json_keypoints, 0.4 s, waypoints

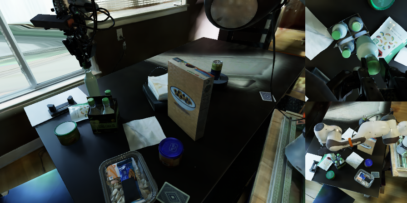R 758 189 297, 0 0 -100, 97 24 0, 25. Camera 193 510 545, 50 -64 -59, -80 -60 -4
{"arm": {"points": [757.9, 188.4, 417.1, 736.1, 183.3, 297.1, 780.3, 194.1, 297.2]}}

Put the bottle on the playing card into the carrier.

{"arm": {"points": [756.8, 188.0, 335.9, 747.5, 185.1, 215.9, 766.5, 191.6, 215.9]}}
